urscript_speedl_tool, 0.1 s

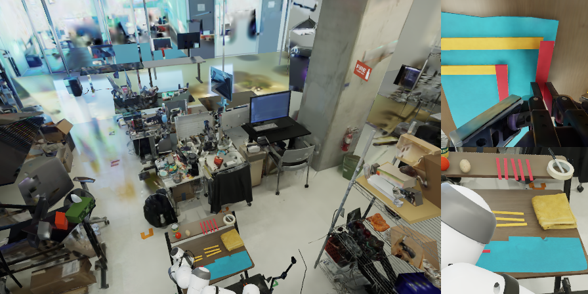R -223 2014 1097, 36 93 13, -33 0 94, 11. Camera 2040, 0 57 82, 100 0 0

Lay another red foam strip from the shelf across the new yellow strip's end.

speedl(in_tool([0.000, 0.000, 0.000, 0.00, 0.00, 0.00]), a=5)
rq_move(255)
